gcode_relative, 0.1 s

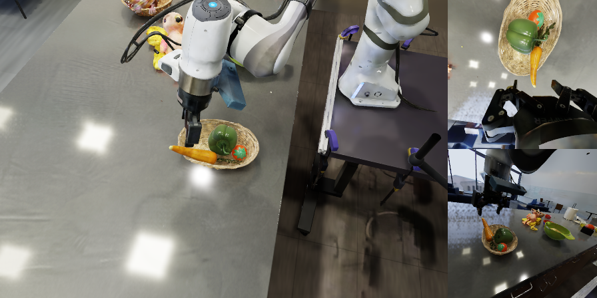R 514 -462 138, 10 -18 -98, 91 42 1, 88. Camera 987 -238 805, -55 -15 -82, -27 96 1

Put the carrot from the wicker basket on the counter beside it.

G91 G1 X-0.5 Y0.3 Z0.5
